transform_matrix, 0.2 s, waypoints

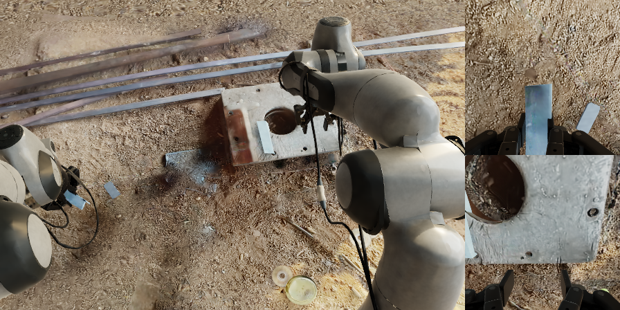R 614 -298 162, -20 -2 -98, 9 -100 1, 60. L 458 421 99, 3 -1 -100, 85 -52 3, 28. Camera -1 -16 1128, 49 -3 -87, -6 -100 0
right matrix: 0.976 0.087 -0.198 0.614 0.084 -0.996 -0.024 -0.298 -0.199 0.007 -0.980 0.162; gripper: 0.060
left matrix: 0.519 0.854 0.027 0.458 0.854 -0.519 -0.011 0.421 0.005 0.029 -1.000 0.099; gripper: 0.028

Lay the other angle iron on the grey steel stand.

right matrix: 0.981 0.088 -0.174 0.581 0.085 -0.996 -0.022 -0.371 -0.175 0.007 -0.985 0.166
left matrix: 0.614 0.789 0.018 0.474 0.789 -0.614 0.002 0.349 0.012 0.013 -1.000 0.121; gripper: 0.000
